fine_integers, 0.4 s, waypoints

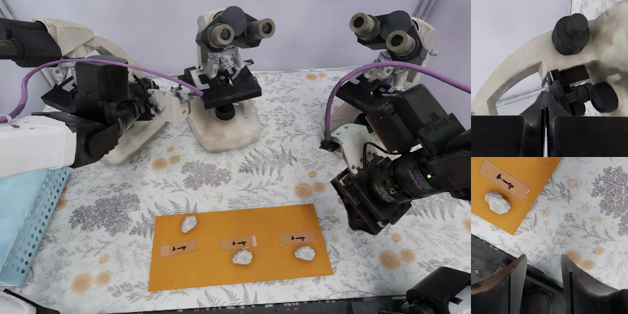R 154 -224 129, 31 22 -93, 59 -81 1, 39. L 446 207 194, 92 -8 -38, -37 2 -93, 0. Camera -47 -2 571, 61 -2 -79, -5 -100 -1
15379,-22373,12886,-28294,-9240,-5569,3879,44558,20725,19372,-14436,15568,-10632,0

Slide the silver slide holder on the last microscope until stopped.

15424,-22460,12941,-28299,-9290,-5577,3908,45926,23125,17482,-15322,15450,-9405,28
